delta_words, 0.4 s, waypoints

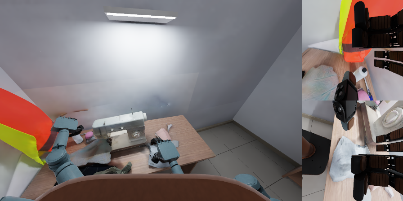R 20 602 279, -39 92 -5, -11 -10 -99, 82, tips -74 -62 116, -96 -156 118, -73 -169 115, -14 -82 62, 5 -92 52. L -591 508 378, -56 78 -27, -69 -27 67, 70, tips -73 69 111, -87 150 115, -63 162 113, -12 82 59, 8 92 53. Base. Camera 710, 0 55 84, 100 1 0

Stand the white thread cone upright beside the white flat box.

done
